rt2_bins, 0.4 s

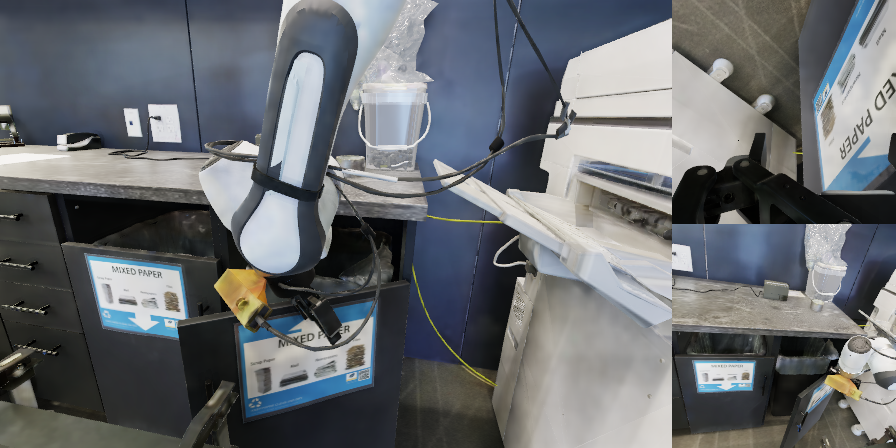R 499 -107 -200, 29 -31 -91, 68 73 -4, 88. Camera 13 -235 162, 93 20 -31, 22 -98 2

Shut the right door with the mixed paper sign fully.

0 167 144 127 121 117 136 0
